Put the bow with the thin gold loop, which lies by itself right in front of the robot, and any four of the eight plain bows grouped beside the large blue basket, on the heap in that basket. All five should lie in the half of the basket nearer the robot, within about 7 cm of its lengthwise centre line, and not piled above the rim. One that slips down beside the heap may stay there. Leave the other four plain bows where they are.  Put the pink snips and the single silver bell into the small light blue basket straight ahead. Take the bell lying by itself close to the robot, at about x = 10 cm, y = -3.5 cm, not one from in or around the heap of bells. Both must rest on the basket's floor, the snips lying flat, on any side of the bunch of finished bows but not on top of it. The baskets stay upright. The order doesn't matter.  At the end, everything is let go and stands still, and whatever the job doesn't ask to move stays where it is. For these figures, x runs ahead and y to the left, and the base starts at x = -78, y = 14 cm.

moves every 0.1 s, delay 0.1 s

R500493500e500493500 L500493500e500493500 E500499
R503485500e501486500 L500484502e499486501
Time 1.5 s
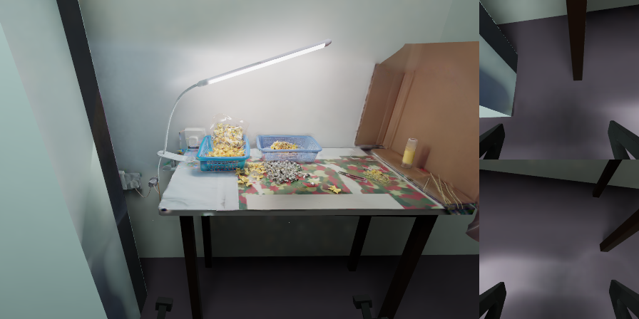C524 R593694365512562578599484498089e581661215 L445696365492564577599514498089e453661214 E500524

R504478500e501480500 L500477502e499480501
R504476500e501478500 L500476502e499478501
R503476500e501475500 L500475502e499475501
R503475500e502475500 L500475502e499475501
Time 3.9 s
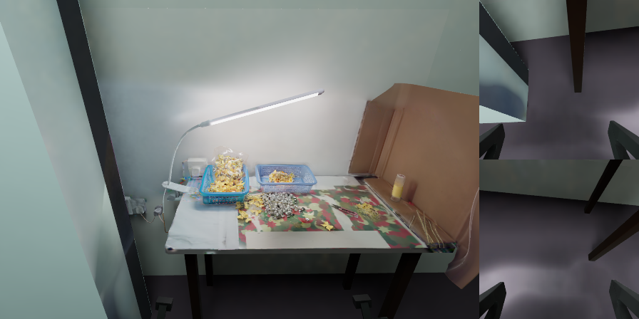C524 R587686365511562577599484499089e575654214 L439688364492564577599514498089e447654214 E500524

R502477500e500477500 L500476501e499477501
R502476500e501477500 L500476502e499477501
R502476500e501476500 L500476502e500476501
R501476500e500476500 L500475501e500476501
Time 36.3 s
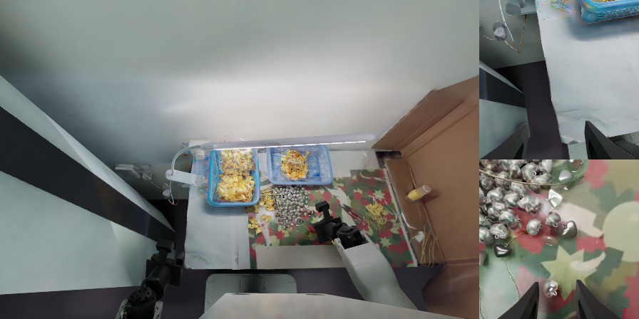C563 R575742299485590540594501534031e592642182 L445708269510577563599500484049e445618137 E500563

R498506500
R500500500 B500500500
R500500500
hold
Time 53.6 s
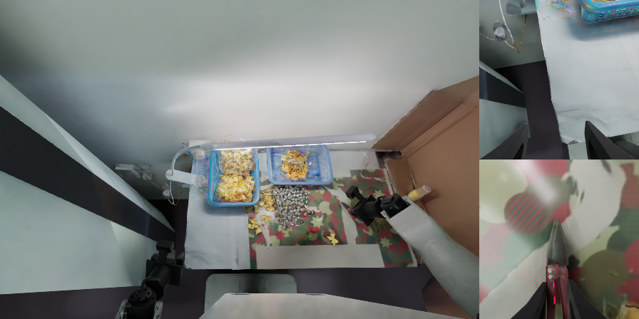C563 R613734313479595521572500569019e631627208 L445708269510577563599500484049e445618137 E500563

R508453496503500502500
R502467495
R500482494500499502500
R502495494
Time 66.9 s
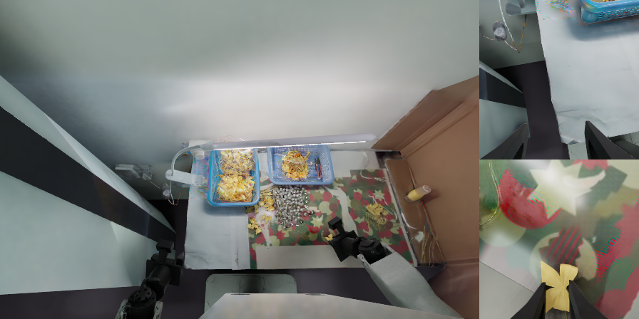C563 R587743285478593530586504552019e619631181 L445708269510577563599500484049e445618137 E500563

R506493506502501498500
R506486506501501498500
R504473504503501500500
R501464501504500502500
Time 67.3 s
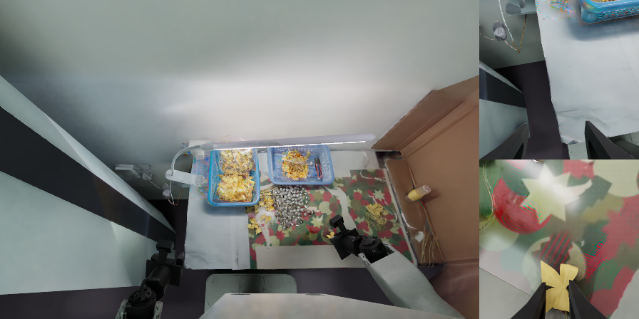C563 R588740287479592533586501551019e620630180 L445708269510577563599500484049e445618137 E500563

R501461496504500502500
R500461494503500502500
R499472496
R499484497501500501500
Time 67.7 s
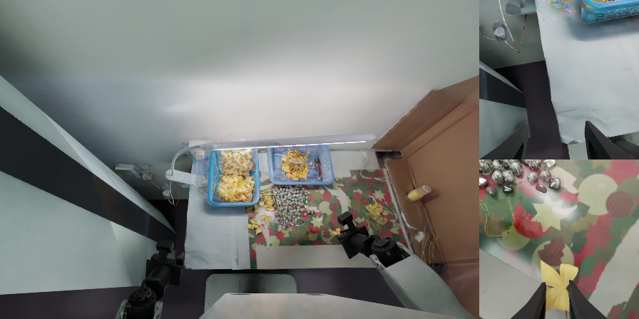C563 R589725288477589539586500551019e624625174 L445708269510577563599500484049e445618137 E500563

R500495497
R500498498
hold
hold
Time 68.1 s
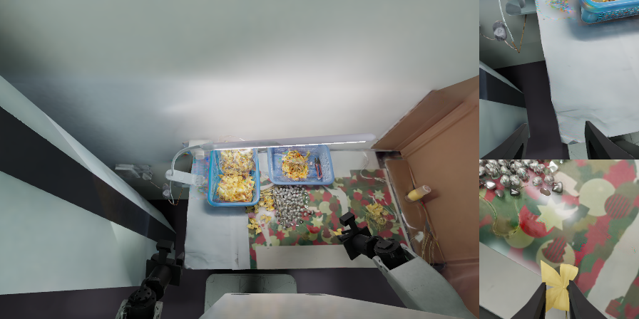C563 R589723287477589539586500551019e625623173 L445708269510577563599500484049e445618137 E500563

hold
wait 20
R488497508
R475496516501500501500
R465494523
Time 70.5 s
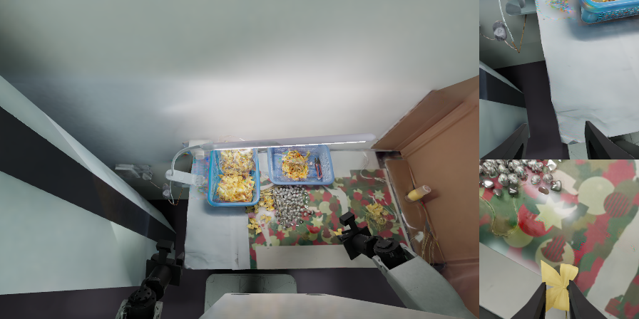C563 R588723287477590538586500551019e624624173 L445708269510577563599500484049e445618137 E500563

R474494517
R476494516502499501500
R474495517
R467495521
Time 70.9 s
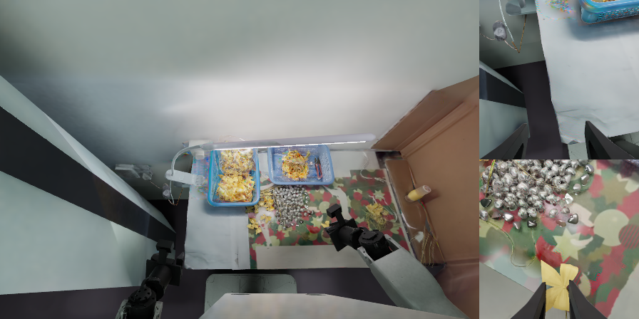C563 R577721294476588540586501551019e619629177 L445708269510577563599500484049e445618137 E500563

R475494517
R475494517502499502500
R474496517
R468496520
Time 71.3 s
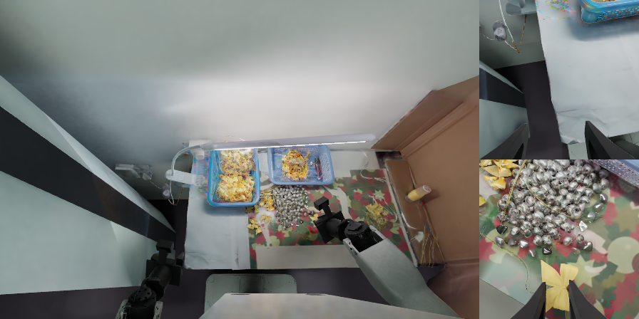C563 R567720299474588540586501552019e614633182 L445708269510577563599500484049e445618137 E500563

R475494517
R475494517502499501500
R474496518e489508517
R468497520
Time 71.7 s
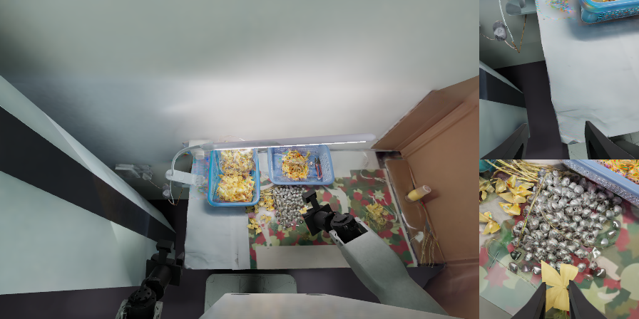C563 R557720306475588541585500553019e608638188 L445708269510577563599500484049e445618137 E500563

R475494517
R476493518502499502500
R473496518
R467498519
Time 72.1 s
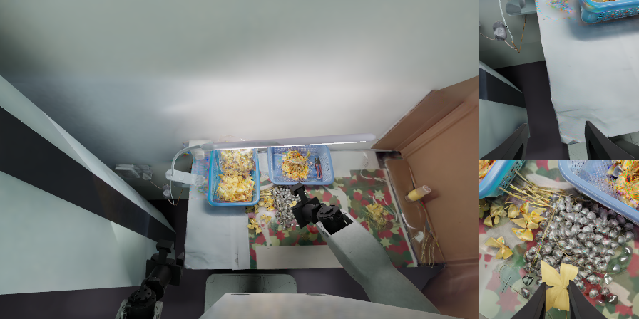C563 R547719312473587541585501553019e603641194 L445708269510577563599500484049e445618137 E500563

R475495516
R473494517
R472497518
R468499521500499499500
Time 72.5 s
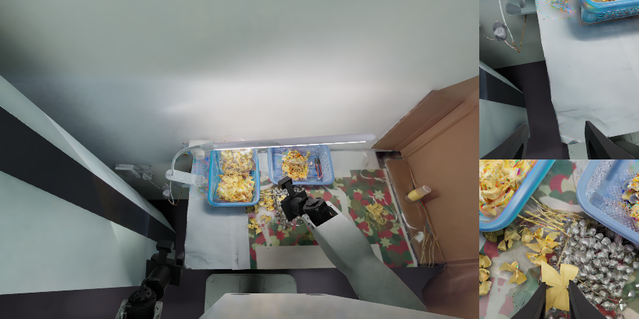C563 R538719318473587541585501553019e596644200 L445708269510577563599500484049e445618137 E500563

R473494516e488504519
R473494517e488503519
R475497519
R471500522500499499500
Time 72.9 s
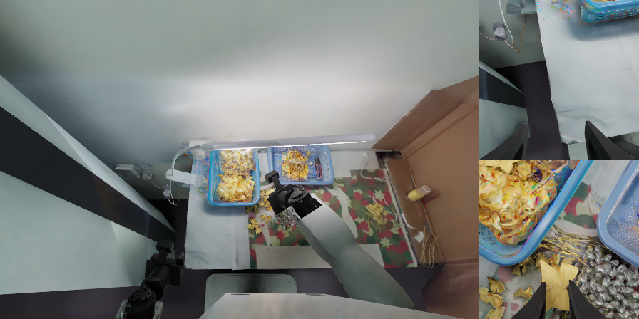C563 R528718324473587541584501554019e590646207 L445708269510577563599500484049e445618137 E500563

R474495516
R471493515
R473497517
R468500520
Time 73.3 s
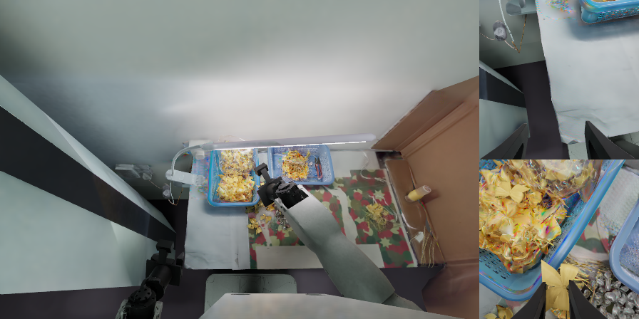C563 R519718329473587541584501555019e583647214 L445708269510577563599500484049e445618137 E500563

R474495516
R473497516501498501500
R472505517
R475510518499499499500
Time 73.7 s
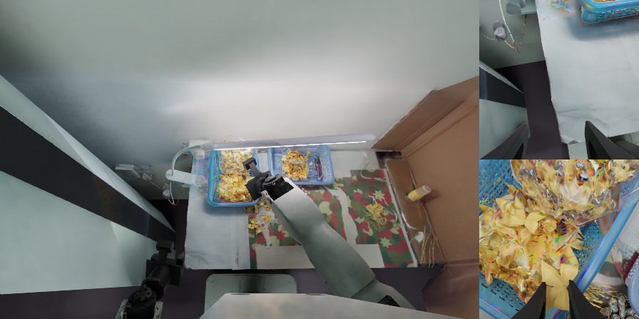C563 R509720335472587540583501556019e575648221 L445708269510577563599500484049e445618137 E500563

R479510516499499499500
R484510512499499499500
R493514508
R496513505498500499500
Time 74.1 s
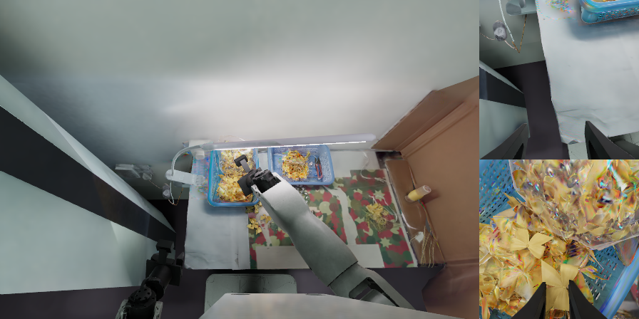C563 R502724340473588539583501556019e569647228 L445708269510577563599500484049e445618137 E500563

R498510503e499497511
R498507503e501497509
R497504503
R499504503
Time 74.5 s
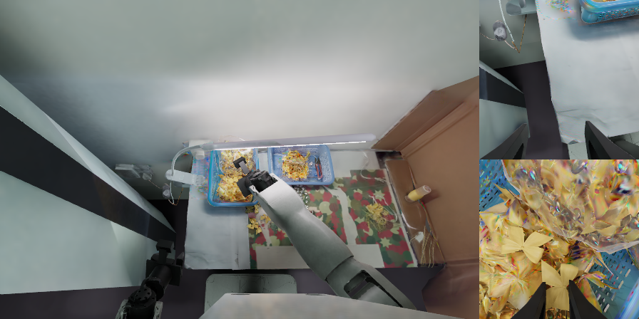C563 R502728340474589537583501556019e568647230 L445708269510577563599500484049e445618137 E500563

R500506501
R499506500
R498505501
R498503501500499500514
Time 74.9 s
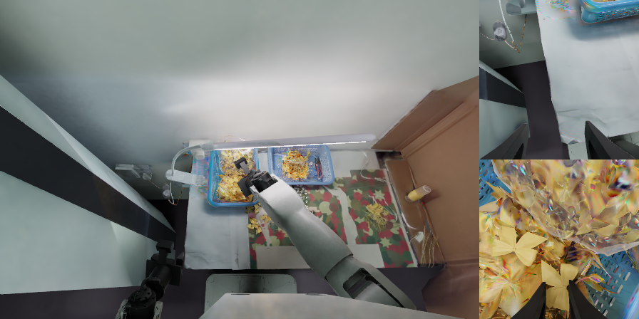C563 R503731341474589538583501556019e568646231 L445708269510577563599500484049e445618137 E500563

R499501500500499500513
R500501498500500500509
R498500498
R498499499
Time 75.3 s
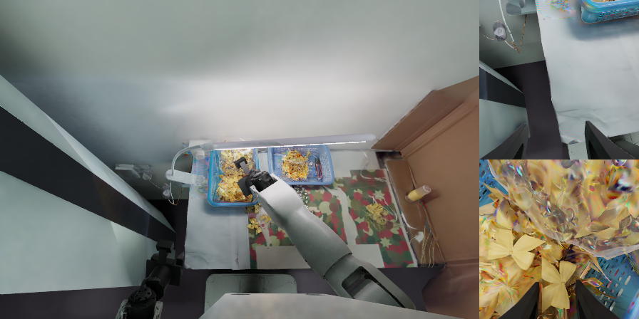C563 R503731341474589538583500556031e568646231 L445708269510577563599500484049e445618137 E500563

R498499499
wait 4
R503476494502500501500
R505453488503500502500
R509459476503500502500
R519482468
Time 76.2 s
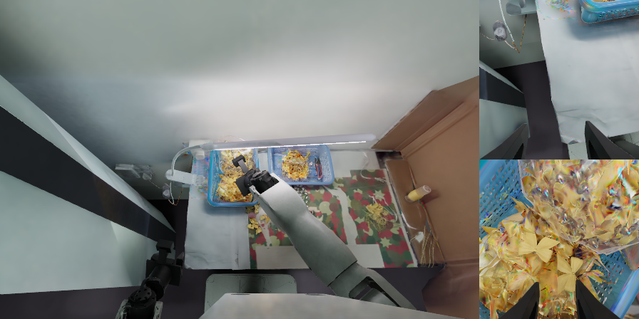C563 R501719338471587541582501557031e571647226 L445708269510577563599500484049e445618137 E500563

R522497460
R514500471
R511500473
R513498473499501499500
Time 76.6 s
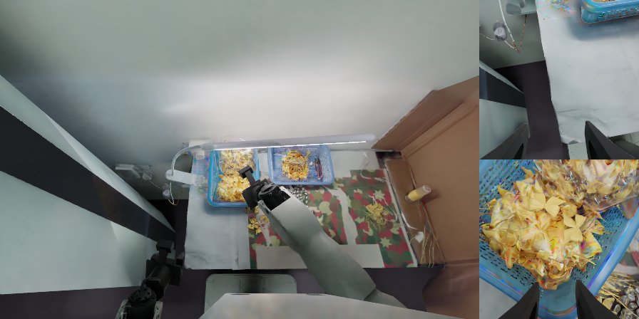C563 R507718326472587540583501556031e578648213 L445708269510577563599500484049e445618137 E500563

R514497466
R513504470
R514506469498501498500
R514501469e519494477
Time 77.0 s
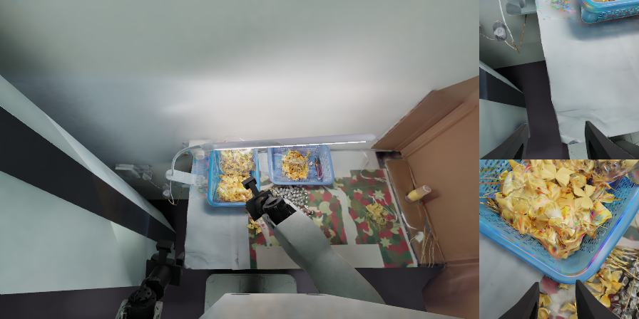C563 R511719314473588540583501555031e583647202 L445708269510577563599500484049e445618137 E500563

R514497466499501499500e522492474
R512502472
R514504472
R513502469499501499500
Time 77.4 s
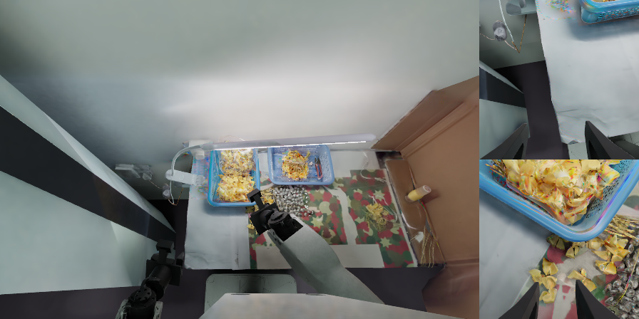C563 R514718304474588539584501555031e588645195 L445708269510577563599500484049e445618137 E500563

R514500467
R512504471
R507511484498500499500
R505515495
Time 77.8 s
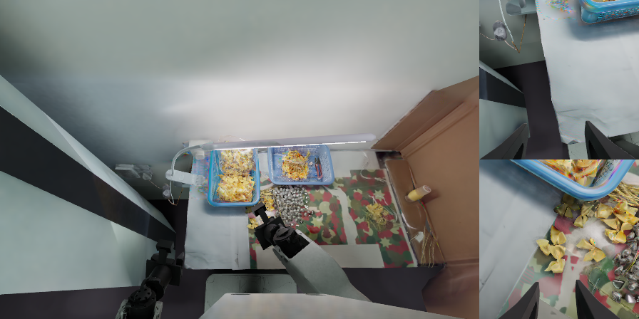C563 R518720293474589538584501554031e591643187 L445708269510577563599500484049e445618137 E500563

R503514502499500499500e503500510
R502512501e504500510
R500508502
R504507504500500498500
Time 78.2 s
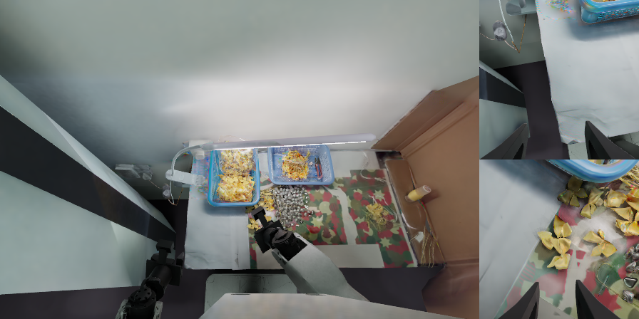C563 R517726291475590536584502554031e591643188 L445708269510577563599500484049e445618137 E500563

R505507503
R503505503
R501505502
R501506501e505499508
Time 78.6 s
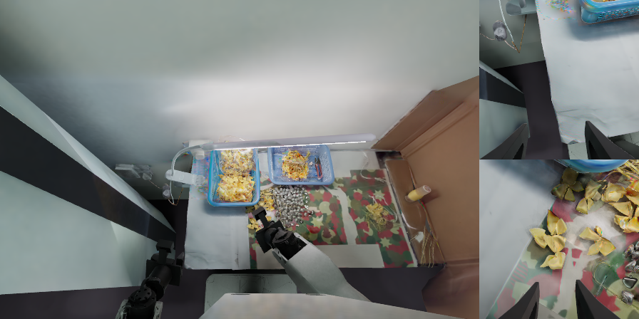C563 R519729291476590536584501554031e591644189 L445708269510577563599500484049e445618137 E500563

R501503502e505499507
R501498504
R506498505
R504498504
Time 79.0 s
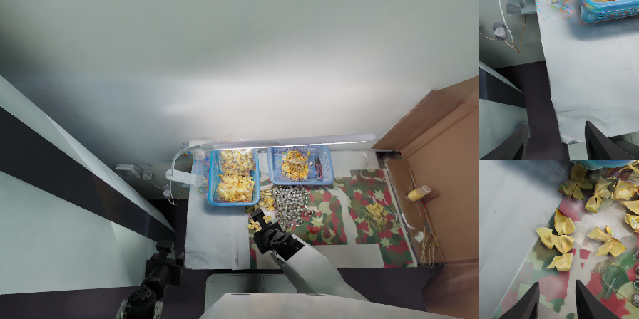C563 R518731290476590535584502554031e592644190 L445708269510577563599500484049e445618137 E500563

R503498504
R503498504
R503498503
R502498502
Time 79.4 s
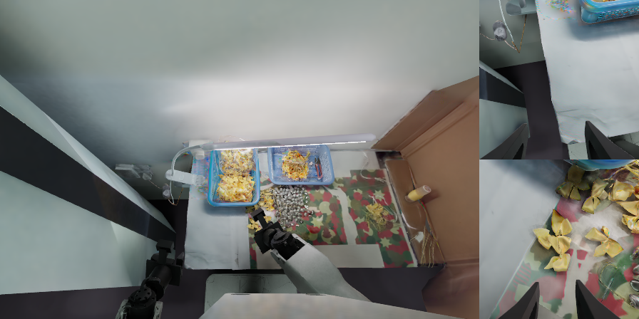C563 R518730291476590535584501554031e592644190 L445708269510577563599500484049e445618137 E500563

R501498501
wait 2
R495509510499501500500
R489520519499502500500
R489518519
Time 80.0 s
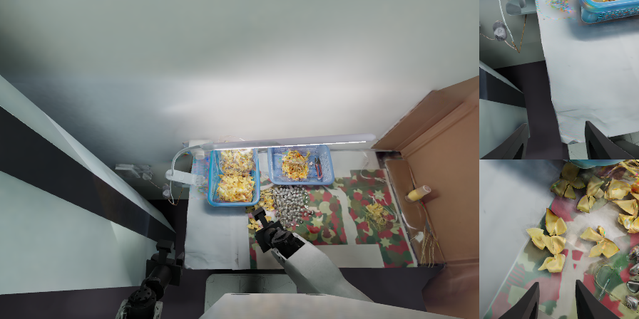C563 R520736294478591535585500553031e591644193 L445708269510577563599500484049e445618137 E500563

R488512512
R492514503
R497517496
R498513495
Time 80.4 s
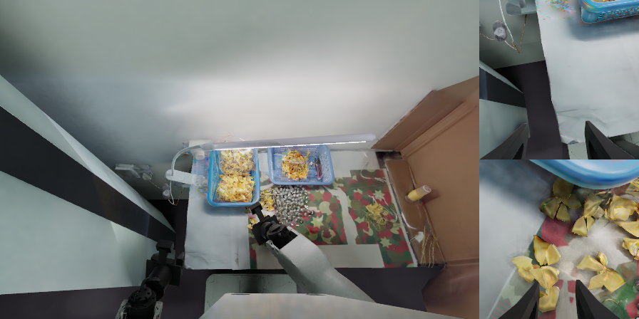C563 R517740298478590536585500552031e586646198 L445708269510577563599500484049e445618137 E500563

R496506497
R494502499
R495501498500500500495
R496500497499500500495
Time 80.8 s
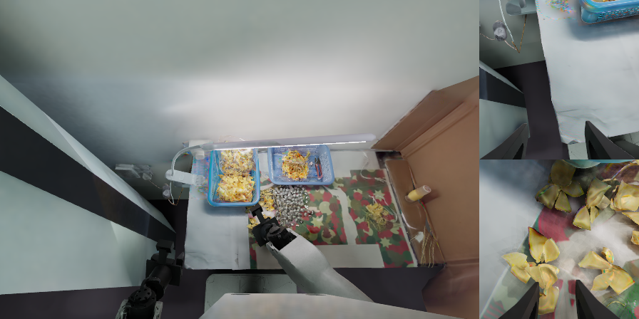C563 R517742298478591536586500552030e586646198 L445708269510577563599500484049e445618137 E500563

R496500497499500500492e502499503
R497500497499500501492e503499503
R497500498499500501492
R502500499500500500492
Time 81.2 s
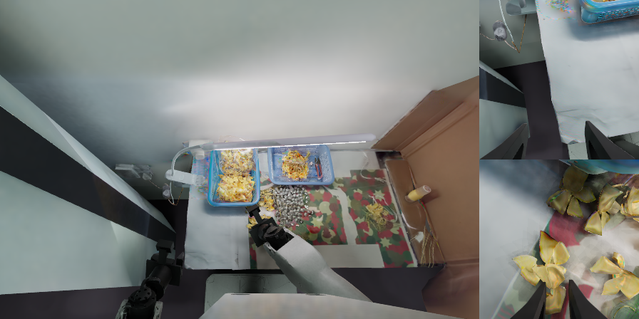C563 R515742297477590536585501552017e585646199 L445708269510577563599500484049e445618137 E500563

R502500499500500500493
R500500498500500500495
R500500498500500500495
R499499498500500500495
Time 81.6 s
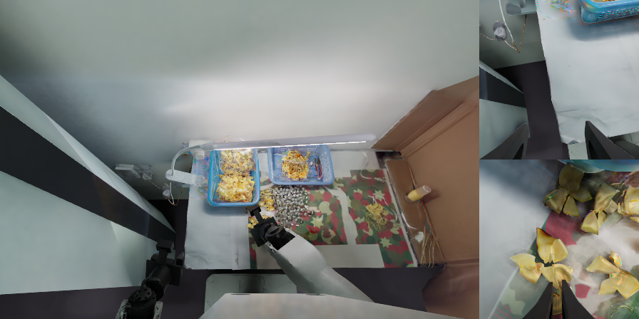C563 R516742298477590536585501552005e586646199 L445708269510577563599500484049e445618137 E500563

R500499500
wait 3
R500492499
R500485499
R500468501502500501500
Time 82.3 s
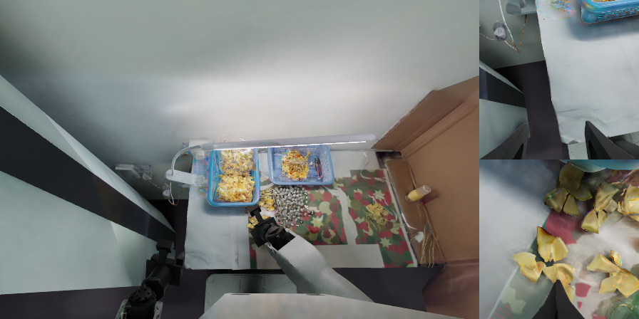C563 R516741297477591536585500552000e587646198 L445708269510577563599500484049e445618137 E500563

R498456501504500503500
R499449500505500503500
R501449499505500503500
R501464498503500502500
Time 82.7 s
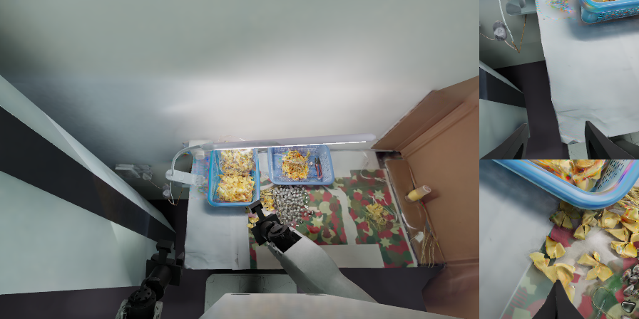C563 R515726298475588541585500552000e591645194 L445708269510577563599500484049e445618137 E500563

R500479499
R501492499e507497502
R501495500e506498503
R500497501
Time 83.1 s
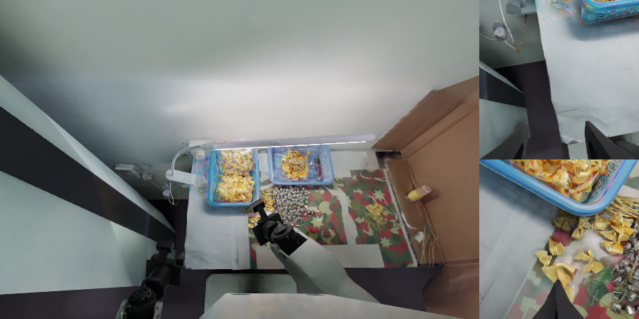C563 R516719296474587541585501552000e594643191 L445708269510577563599500484049e445618137 E500563

R500495504
R499495504
R499496504
R499496503
R500496503
R500498501
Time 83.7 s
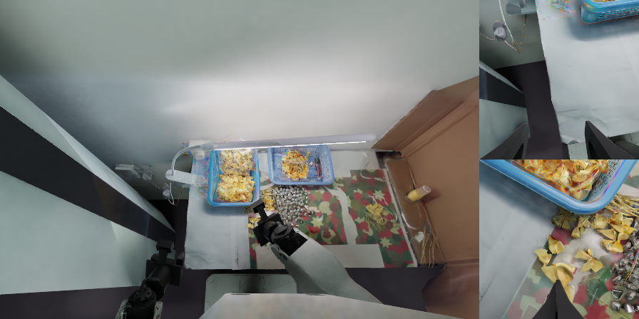C563 R516719297474587542585501552000e595643192 L445708269510577563599500484049e445618137 E500563

hold
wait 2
R491498512500498500500
R482498524500497501500
R476496534501496500500
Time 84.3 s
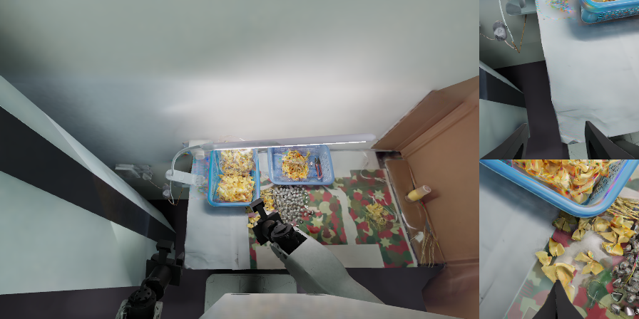C563 R514719299473587541585501553000e594644194 L445708269510577563599500484049e445618137 E500563

R482493526502497500500
R481495523501497500500
R480499523500496500500
R477501528499495500500e492501540
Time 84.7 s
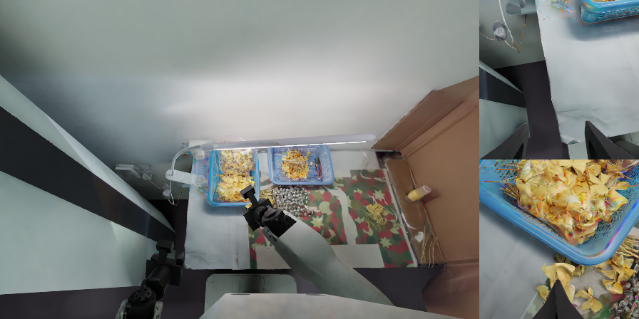C563 R507718309471586541582501557000e589646205 L445708269510577563599500484049e445618137 E500563

R483494525501497500500e497500533
R485493528501497500500
R484499529501497499500
R478504526499496499500
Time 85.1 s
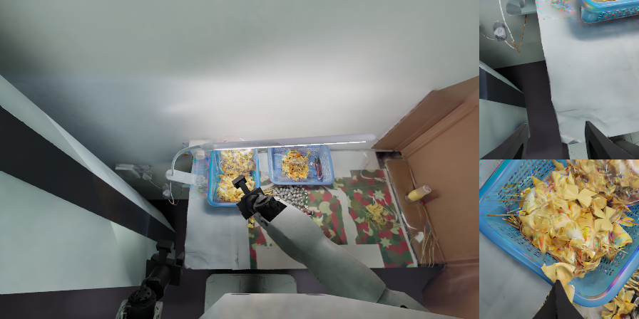C563 R501717319469586540579500561000e587646217 L445708269510577563599500484049e445618137 E500563

R481497521
R487503516499498500500
R492513510498499498500e492497521
R494519506497499497500
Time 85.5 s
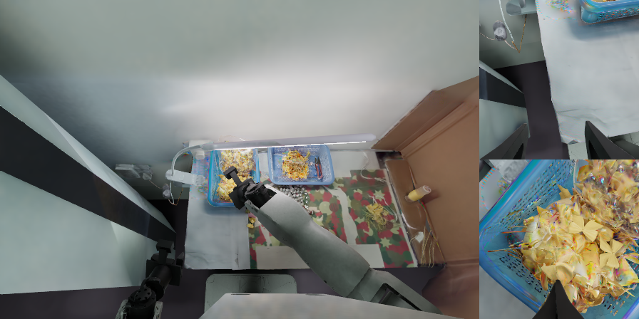C563 R494720326469588536577501564000e581646227 L445708269510577563599500484049e445618137 E500563

R494513507
R495505508499500499500
R495504504
R496506500
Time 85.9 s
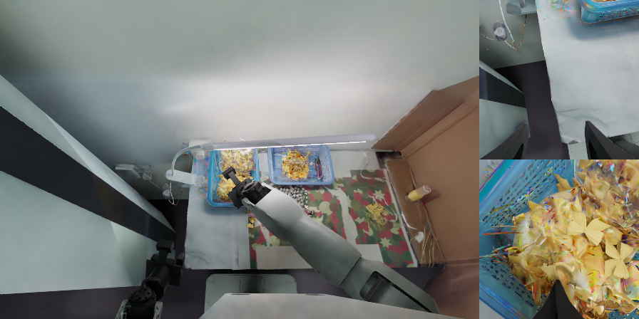C563 R493724329470589535577500564000e579646232 L445708269510577563599500484049e445618137 E500563

R498508498
R499508498e504497506
R498506499e504497507
R500505502
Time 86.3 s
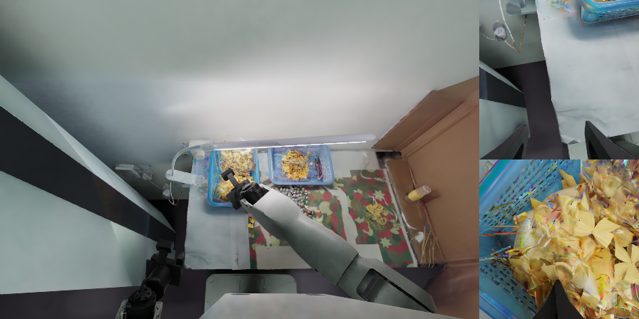C563 R490727327470589533576501565000e578645233 L445708269510577563599500484049e445618137 E500563

R504503503501501500530
R503502500500500500530
R501500499500500500523
hold
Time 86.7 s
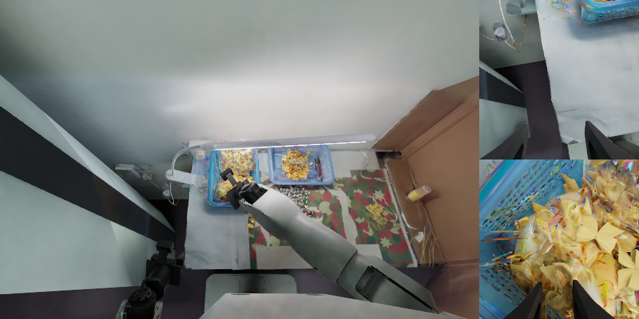C563 R491728328470589534576501565029e578645234 L445708269510577563599500484049e445618137 E500563

R502501499
R501501498
hold
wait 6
R504479494497500498500
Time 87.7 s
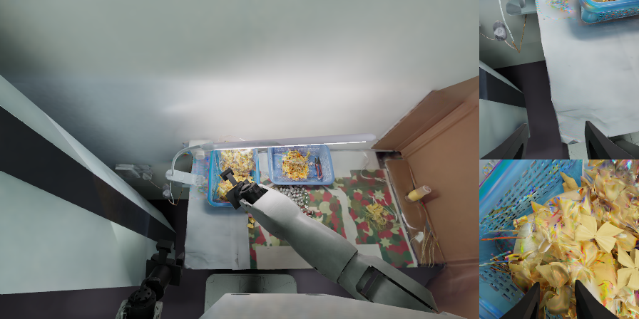C563 R491728328470589534576501565030e579645234 L445708269510577563599500484049e445618137 E500563

R509460488495501496500
R514463478492503494500
R515479471490504493500
R518492471490502492500e545479538
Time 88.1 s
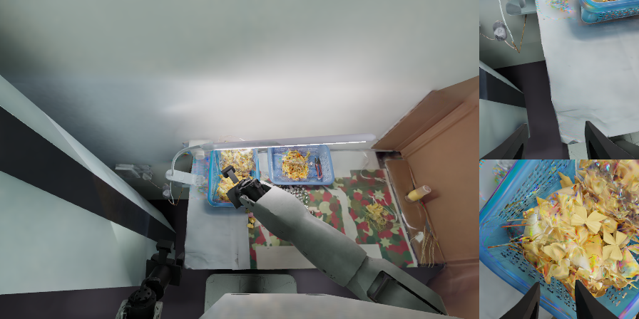C563 R493718319475593527578503562030e585644234 L445708269510577563599500484049e445618137 E500563

R528492476493508492508e533488514
R530490478496513494508e521496489
R517495480498510497505
R508505469498510500500
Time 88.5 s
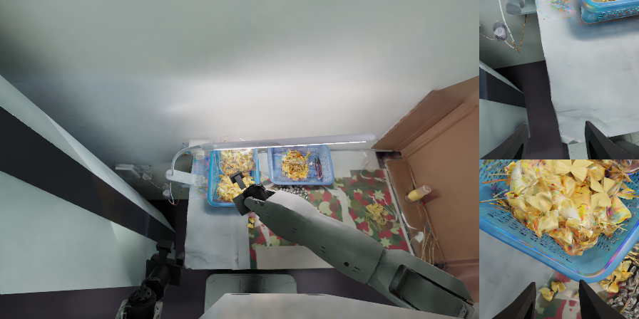C563 R504716315487596525586498552037e594641237 L445708269510577563599500484049e445618137 E500563

R506505466500514502500e506504469
R508502470503517503500e508502467
R507502472504516503500
R514506478504517501500
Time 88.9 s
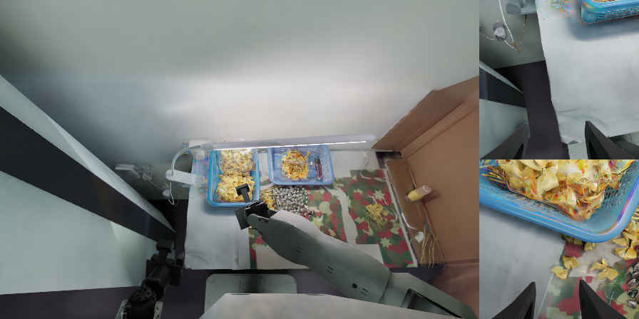C563 R506717304489595528594500534037e596643225 L445708269510577563599500484049e445618137 E500563

R511510474503517502500
R504507481502510502500
R500510490500503501500e488503479
R499512500499501500500e484503487
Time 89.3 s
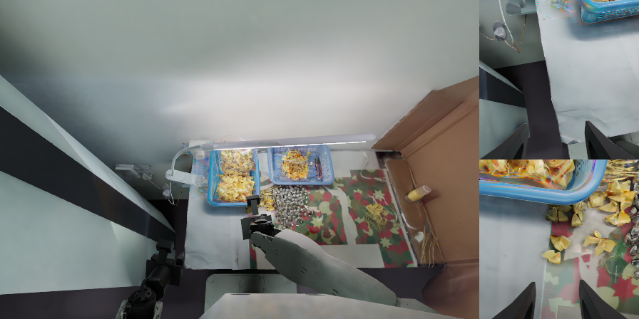C563 R511722297494594534599501516037e596644213 L445708269510577563599500484049e445618137 E500563

R499513502
R493512495
R495508497499500501500
R498506501e486502491
